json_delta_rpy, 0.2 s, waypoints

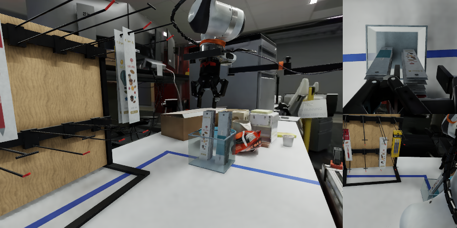R 430 -208 208, 1 22 -98, 100 -6 -1, 53. Camera 191 398 267, 54 -83 -13, -84 -54 -2

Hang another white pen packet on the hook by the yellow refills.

{"arm": {"position": {"x": -0.7, "y": 3.2, "z": -0.8}, "rotation": {"roll": 0.1, "pitch": -0.2, "yaw": -0.2}, "grip": 0.62}}
